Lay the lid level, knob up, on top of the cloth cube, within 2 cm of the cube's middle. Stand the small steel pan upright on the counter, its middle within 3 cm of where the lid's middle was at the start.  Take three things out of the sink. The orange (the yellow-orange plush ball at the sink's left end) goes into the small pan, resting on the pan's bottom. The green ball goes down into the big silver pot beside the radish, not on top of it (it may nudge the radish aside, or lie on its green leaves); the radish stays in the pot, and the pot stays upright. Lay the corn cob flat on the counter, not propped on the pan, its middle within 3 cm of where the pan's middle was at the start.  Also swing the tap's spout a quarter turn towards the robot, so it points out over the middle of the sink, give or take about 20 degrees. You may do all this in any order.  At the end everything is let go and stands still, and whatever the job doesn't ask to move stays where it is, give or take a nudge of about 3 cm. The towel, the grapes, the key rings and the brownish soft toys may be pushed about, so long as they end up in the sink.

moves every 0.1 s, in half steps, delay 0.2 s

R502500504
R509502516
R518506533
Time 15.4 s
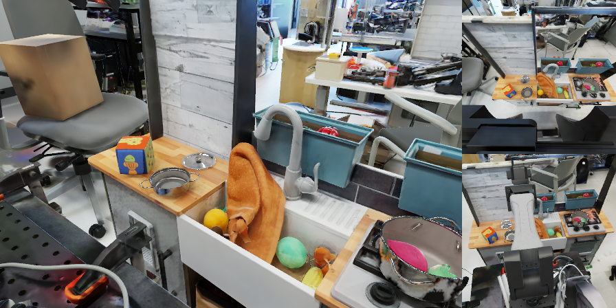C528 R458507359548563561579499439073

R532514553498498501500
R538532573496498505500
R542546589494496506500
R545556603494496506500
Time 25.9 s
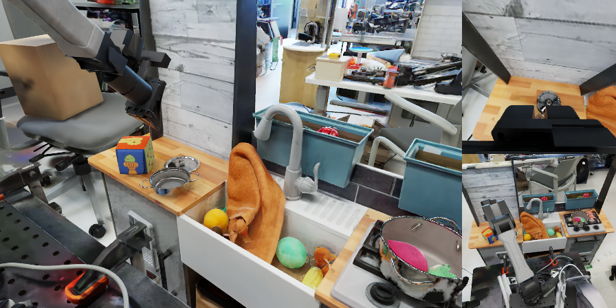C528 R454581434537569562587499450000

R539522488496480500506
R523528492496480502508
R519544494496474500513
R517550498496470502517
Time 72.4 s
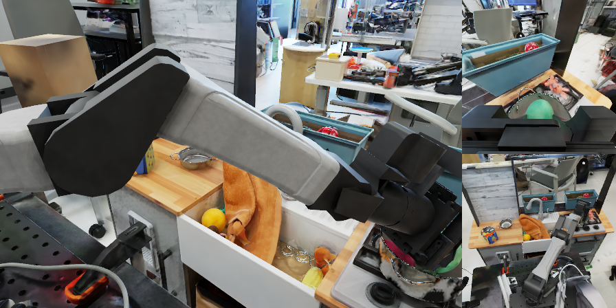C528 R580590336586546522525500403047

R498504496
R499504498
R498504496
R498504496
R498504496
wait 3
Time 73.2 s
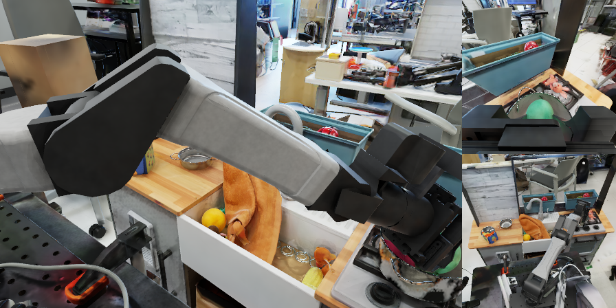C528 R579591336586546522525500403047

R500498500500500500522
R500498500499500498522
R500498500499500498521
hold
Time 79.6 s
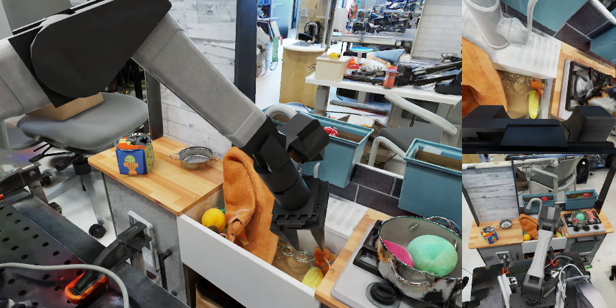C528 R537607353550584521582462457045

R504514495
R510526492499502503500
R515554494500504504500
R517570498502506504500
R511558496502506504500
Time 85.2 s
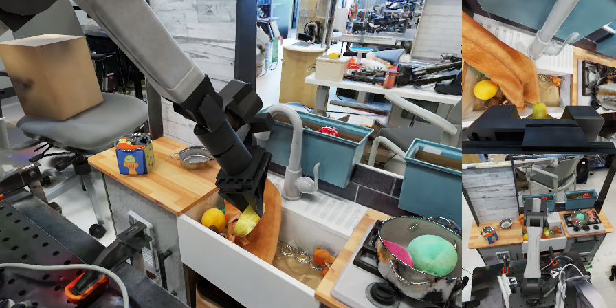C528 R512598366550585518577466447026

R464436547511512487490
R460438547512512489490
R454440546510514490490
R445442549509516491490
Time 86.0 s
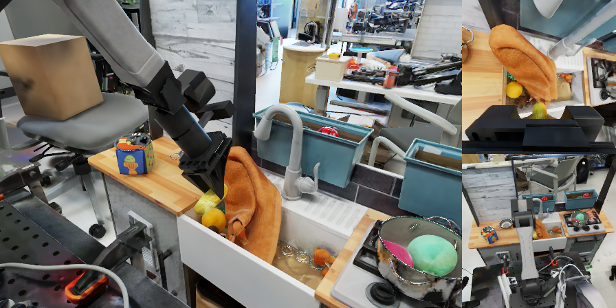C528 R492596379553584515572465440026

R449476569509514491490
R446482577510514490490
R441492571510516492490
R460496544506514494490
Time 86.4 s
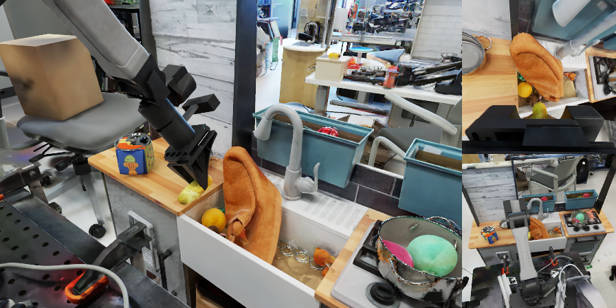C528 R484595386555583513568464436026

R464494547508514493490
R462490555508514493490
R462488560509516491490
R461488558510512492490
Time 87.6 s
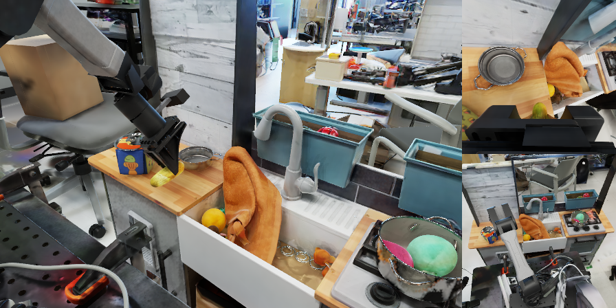C528 R466598405559580509559465427026

R494486519
R497486515
R499484519506500494490
R502484524509500495490
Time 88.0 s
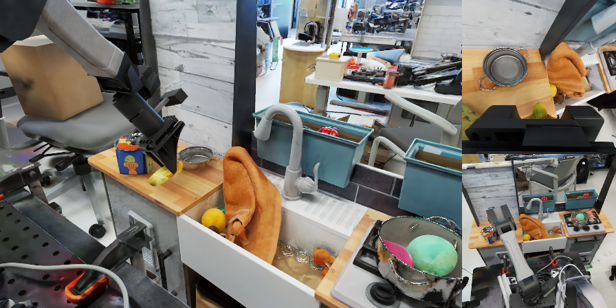C528 R466599406559580509558465426026

R501484522509500495490
R499484523507500496490
R499486519505500497490
R499486519504500495490
R497486515
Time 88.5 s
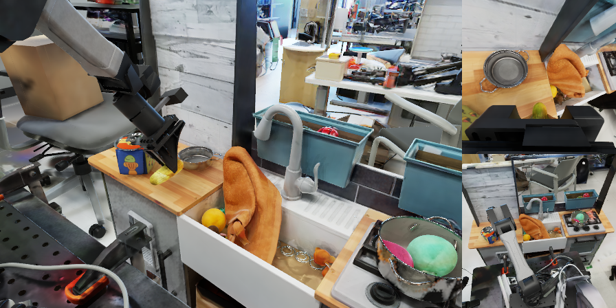C528 R466598407560580509557466425026

R498488513
R497488511
R498490508
R501492506
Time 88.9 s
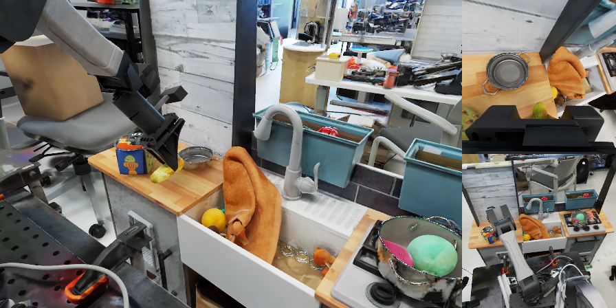C528 R466598408561579510557466425026

R501494502
hold
hold
hold
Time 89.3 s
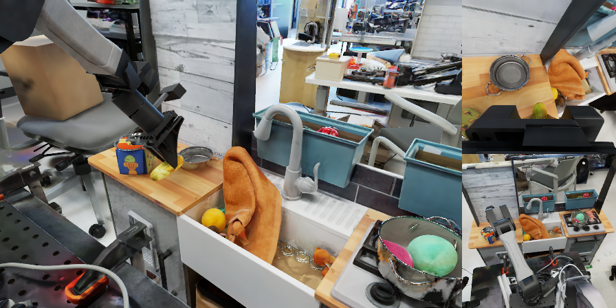C528 R466597409561578511557466425026

R503508501
R505518504
R506530506
R504540503
R504542500
R505536502
R506526506
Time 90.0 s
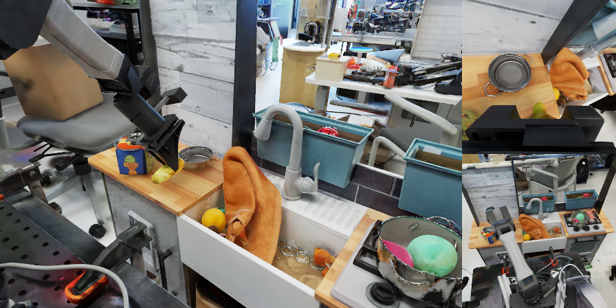C528 R466600410561578510557465425026

R507520508
R507520508
R506522506
R504522503
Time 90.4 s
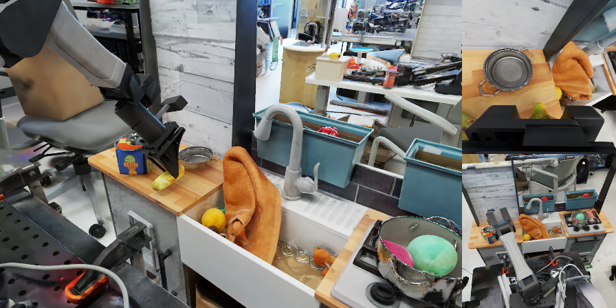C528 R466604410561578510557465425026

R505516502
R505510504
R505506504
R505506504
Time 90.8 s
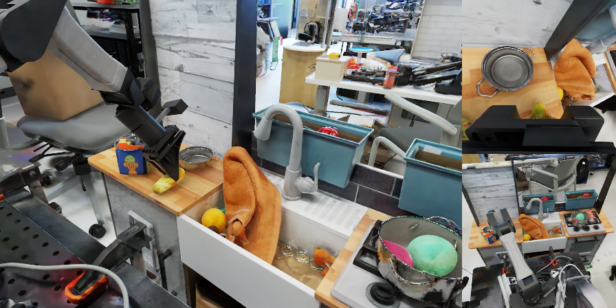C528 R466606410561579510557465425026

R505508504
R505508502
R504506500
hold
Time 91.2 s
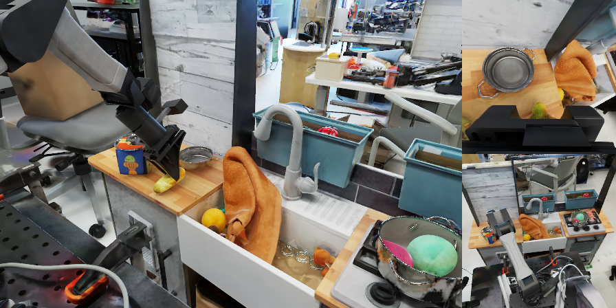C528 R466606410561578511557466425026

hold
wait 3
R498500501500500500520
R498500501500500500520
R499500498500500500519
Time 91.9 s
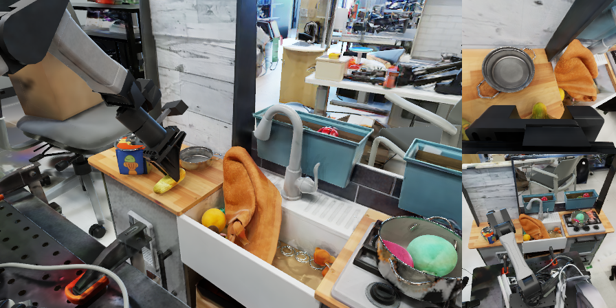C528 R466607411562578511557466425027

hold
hold
R498502496
R498502496
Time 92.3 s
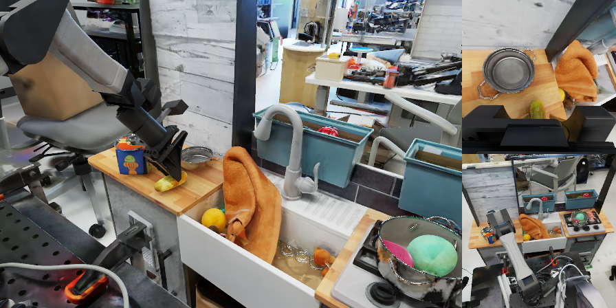C528 R466607411562578511557466425045

R498502496
R503454510506500499500
R508408523511500496500
R503396510508500498500
R500384500504500500500
R506370506509506500500
R509368509514512501500
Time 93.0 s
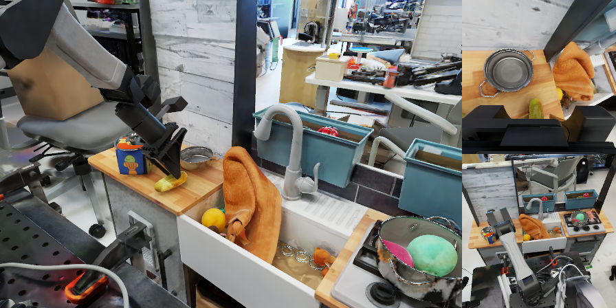C528 R466604410561578511557466425045

R519388510523526504505
R528400514532538505505
R538436507533548507507
R537466496533552510500
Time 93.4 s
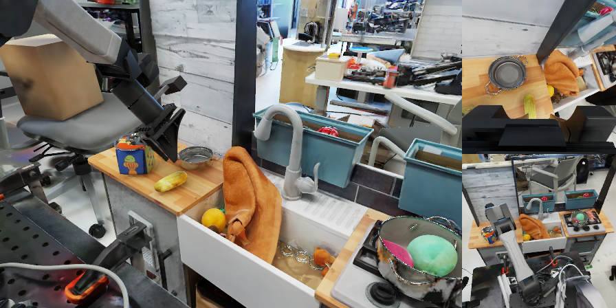C528 R465592408560579507555465424047

R532498487527552512507
R523526480522552515500
R512526489518538513500
R512528489518540513500
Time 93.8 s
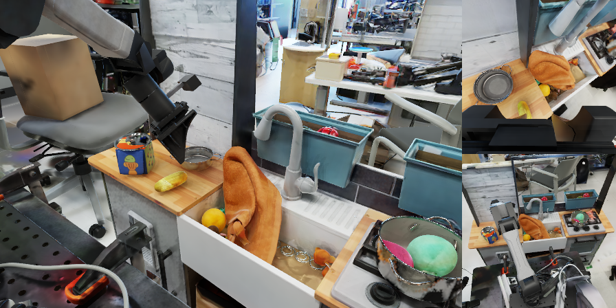C528 R471589405559581501536475410055

R513526486519542515500
R517522486521550514508
R525520487524554514508
R527518487526556513506
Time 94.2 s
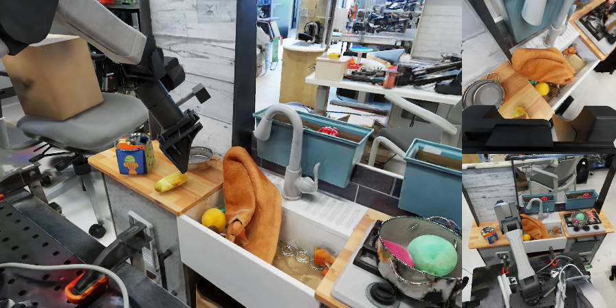C528 R474594401553584495515484402060

R524518489527554512500
R522520490526554513500
R518522488524554514500
R515528482523556517500
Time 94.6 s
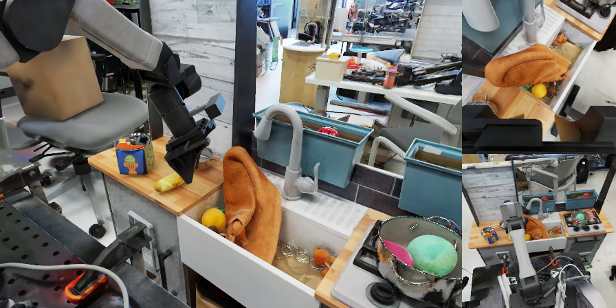C528 R479597398547588491489495401067

R516530480523556517500
R515528478522556515500
R511532474520556516500
R508536468517550518500
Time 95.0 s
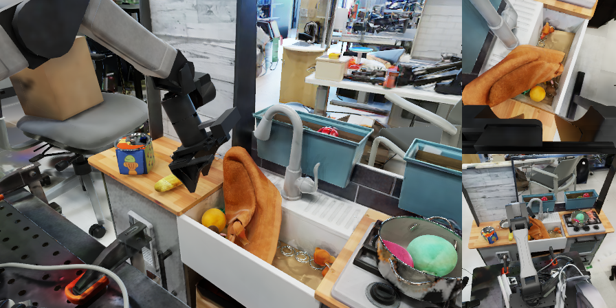C528 R483600395540591489464505407067

R507536471516542516500
R505528479511532512500
R497520486508520510500
R490514494504510507500
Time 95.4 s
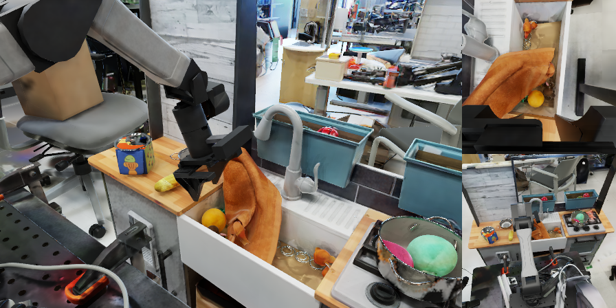C528 R487604391532594488443509419067

R498500508506506503500
R510486522511504499500
R512486521508504498500
R510488518508504498500
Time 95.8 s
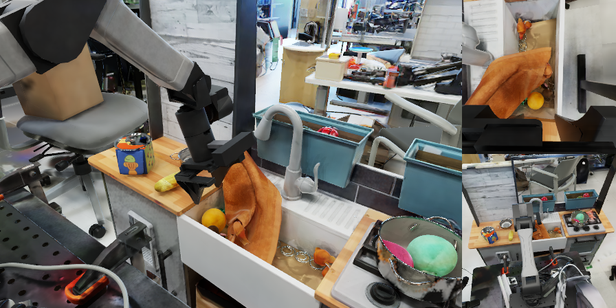C528 R487605391531595489439510422067

R506490515506504499500
R502496508
R500496509
R500496509
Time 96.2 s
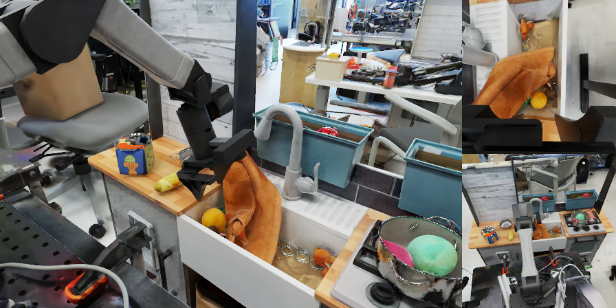C528 R489604392532594490438513422067

R501496506
R501496506
R500498504
hold
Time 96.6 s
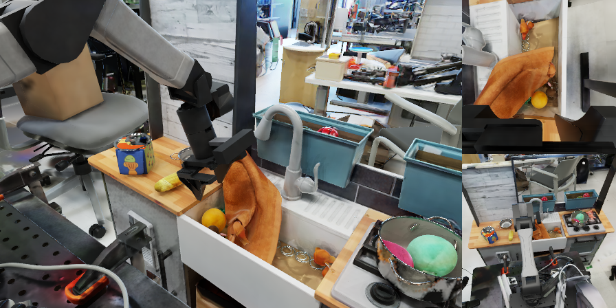C528 R489603393532594491437514423067

hold
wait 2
R500512504
R502526508
R503554510501498502500
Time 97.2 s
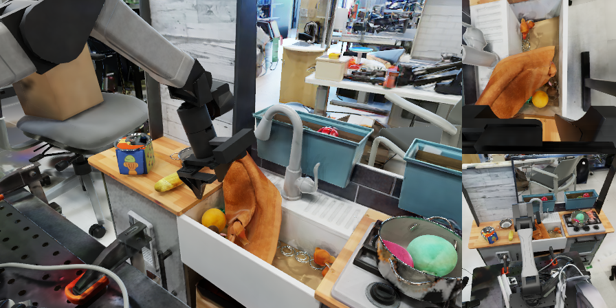C528 R489603393532595492437514424067

R502576508
R498566505
R497560499
R502546504
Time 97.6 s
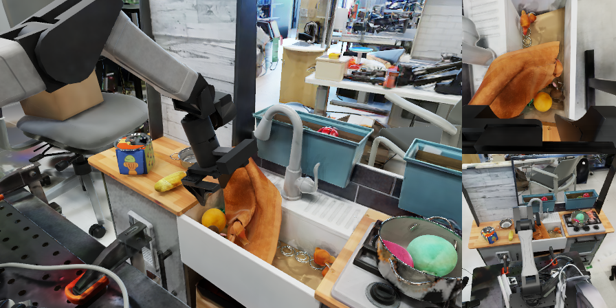C528 R490609395532594493437516424067

R507530508
R502528504
R501528502
R500528500
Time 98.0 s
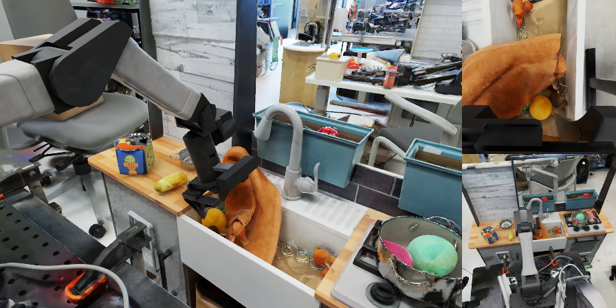C528 R490619395531595492437514424067

R500522500
R499518498
R500516500
R501518502
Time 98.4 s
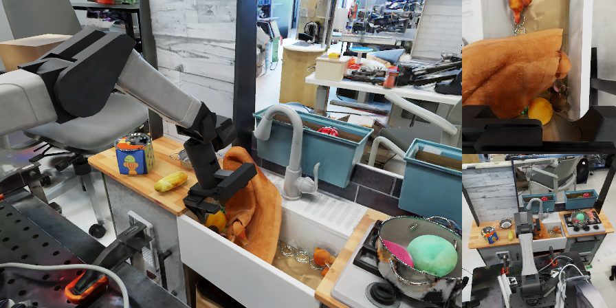C528 R490623395531595492437514424067

R501520502
R499522498
R498516496
R497514495
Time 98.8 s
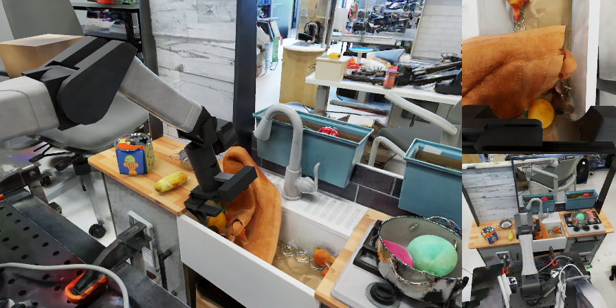C528 R491625396531595493437515424067

R494512494
R494512494
R494512494
R496512493
R494512494
R494512494
R494510494
R496510493
R496508493
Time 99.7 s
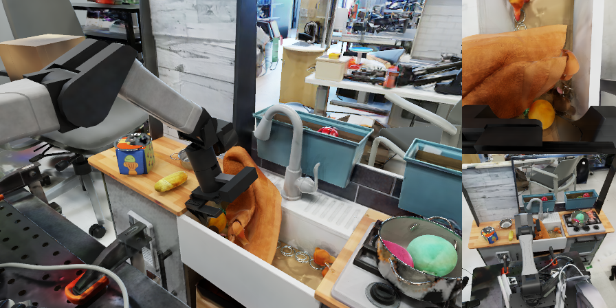C528 R491626396532595493437516424067

R494508494
R494508494
R495506496
R496502497
hold
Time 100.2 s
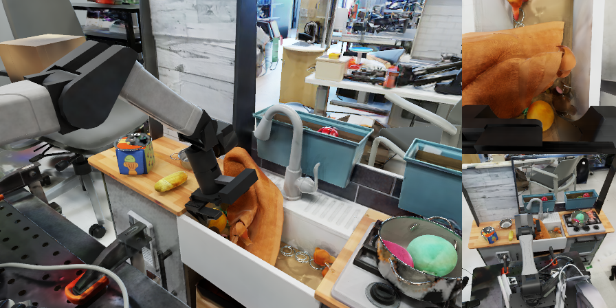C528 R491627396531595493437515423067

hold
hold
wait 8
R498498501500500500460
R498498501500498500460
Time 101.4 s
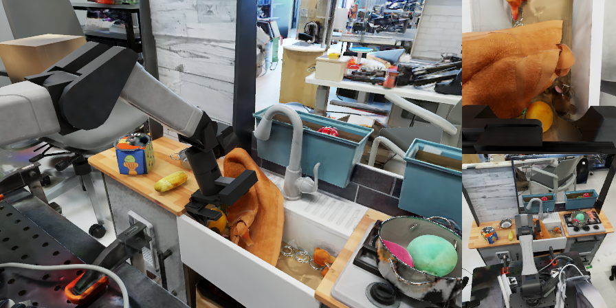C528 R491627395531595492437515423067

R501496502502500499460
R501496502502500499460
R501496502502500499460
R500492504500500500460
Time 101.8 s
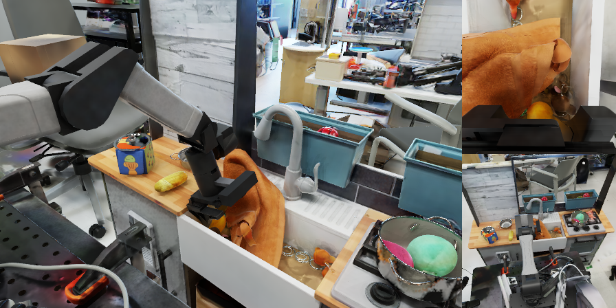C528 R490628395531595492437514423048

R513450520506500494490
R527406537513500491490
R516394525508500493490
R512388514506500494490
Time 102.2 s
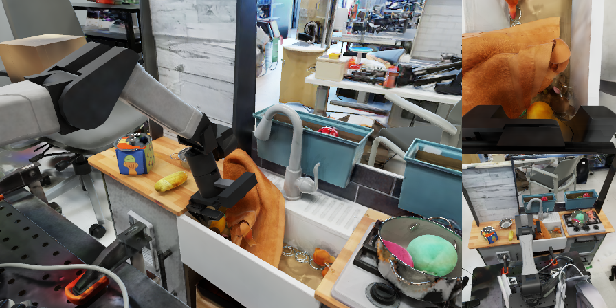C528 R490628395530595492437514423048

R508366510504500495490
R506350506504500495490
R507340517506496490490
R510334531510492485490
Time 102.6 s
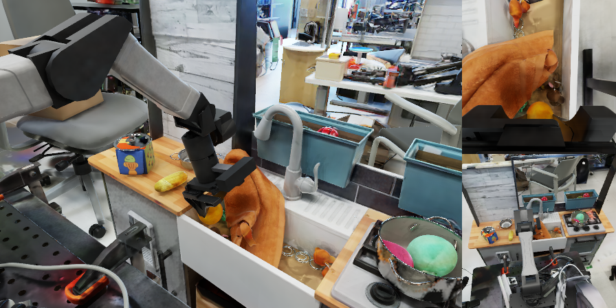C528 R488616393529595490437511423048

R507356542508478477490
R503382544504466470490
R494410540496458468490
R492424536490456465490
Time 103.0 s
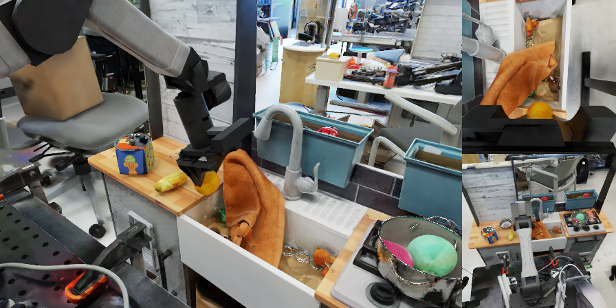C528 R486597396532594495442516420048

R494428540489454463490
R499424544490454460490
R503422551491454459490
R505422552491454459490
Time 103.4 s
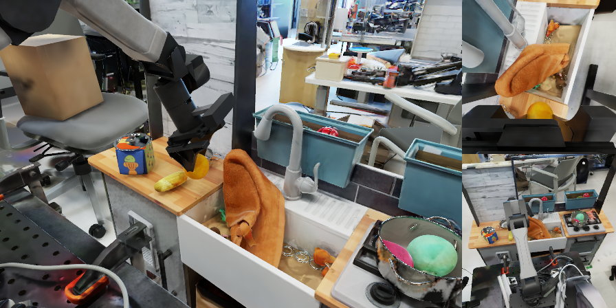C528 R481592402542591500461518410048

R501456547486454462490
R498488542481454465490
R502488549483456464490
R507490558484456463490
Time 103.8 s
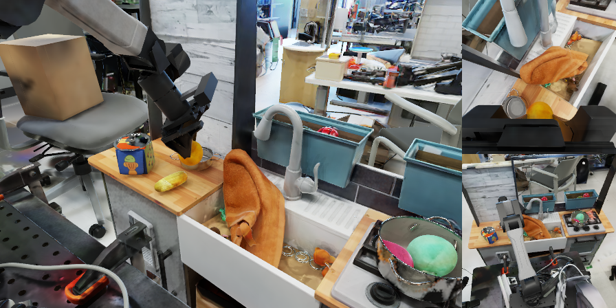C528 R477588411553584510488519403048

R509494563484456463490
R511492562484456463490
R517492539486470471490
R519492535487472473490
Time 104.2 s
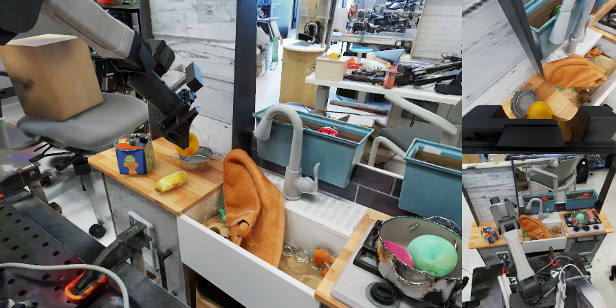C528 R473587423562575523518515403048

R524494535490476474490
R524496539493476474490
R517496527493482479490
R515500524490486482490
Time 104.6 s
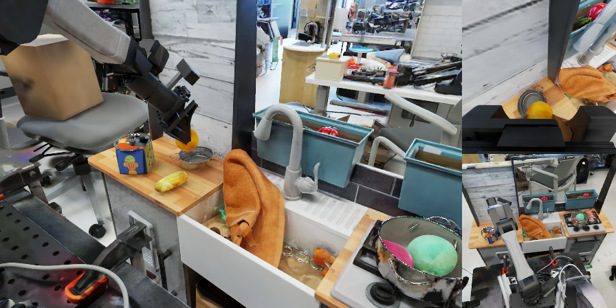C528 R472587429564570531535509407048

R516502521491488484490
R517502523492490486490
R516506516491492487490
R514502513493494488490
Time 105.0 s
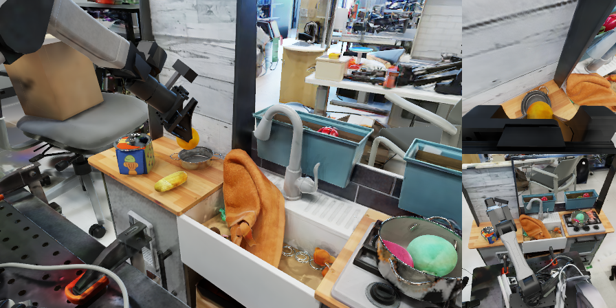C528 R472588433565568535544504410048

R515498507494498489490
R516496505497500490490
R519490510501502490490
R521488514504502491490
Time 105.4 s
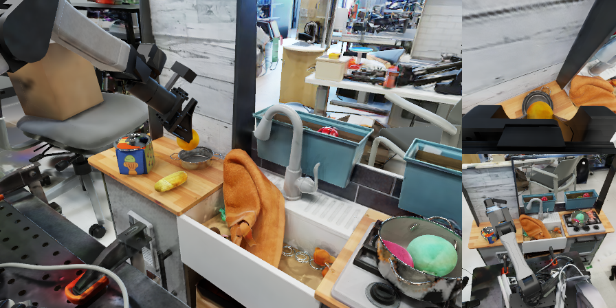C528 R472590435565568536548500412048

R521488514504502491490
R520488512504502491490
R519490510504504491490
R518492508502504492490
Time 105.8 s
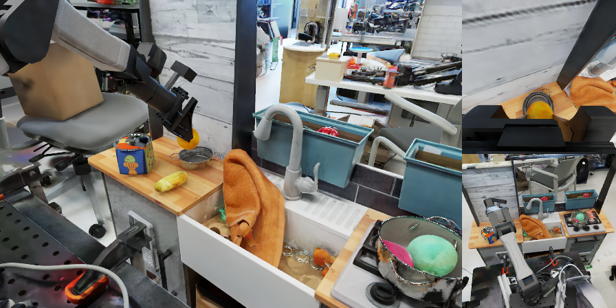C528 R472589435565567536548501412048

R519494506502504492490
R517494507502504492490
R515494503501502493490
R512496500
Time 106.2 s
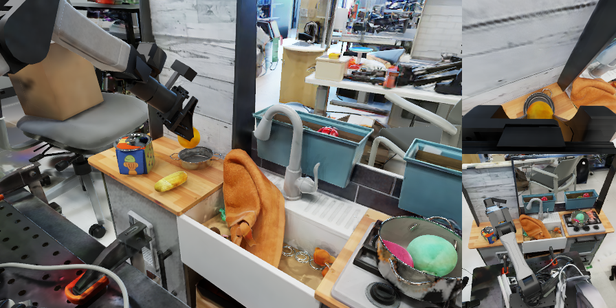C528 R472589436565566537548501412048

R509496500
R507498501
R504498500
hold
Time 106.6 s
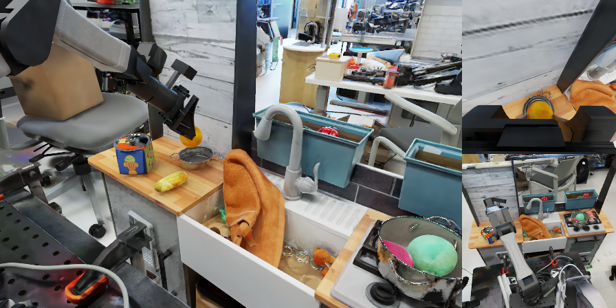C528 R474588436567564537548500412048

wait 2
R505510497496502502490
R511520494495502503490
R511536499
R512546498496502502490
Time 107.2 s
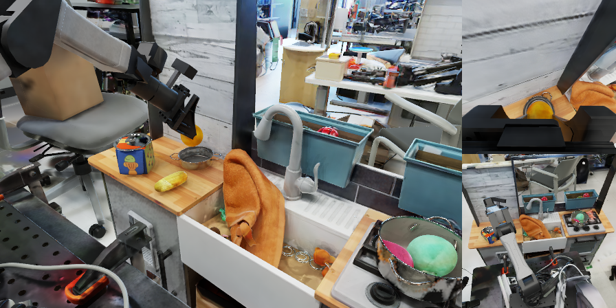C528 R474588437568564537548500412048

R511542496
R511536494498502501490
R511524499
R510516501504500498490
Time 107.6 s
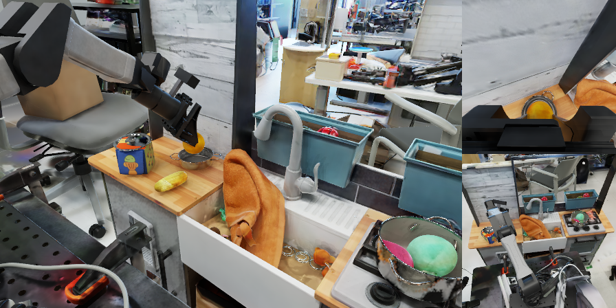C528 R475595438568565536547499412048

R508514502
R506518494
R502528487
R503534485495502503490
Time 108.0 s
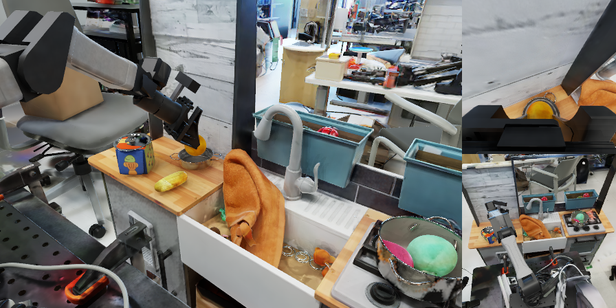C528 R476596440568562538548501412048

R502534487495502503490
R504520491
R506506494
R507496496
